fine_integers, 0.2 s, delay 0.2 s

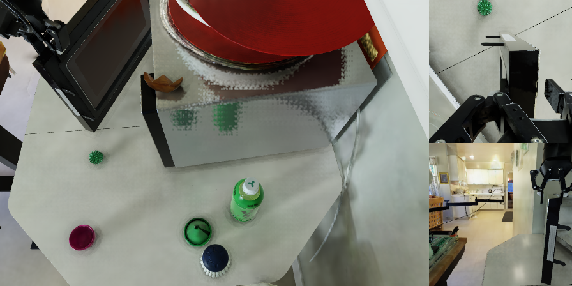R 513 -52 290, -4 0 -100, -92 39 3, 44. Camera 846 -511 743, 1 45 -89, 100 -3 0
51346,-5196,28968,17094,-25944,-277,4372

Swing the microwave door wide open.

45158,-1681,28904,14797,-27668,-71,4382
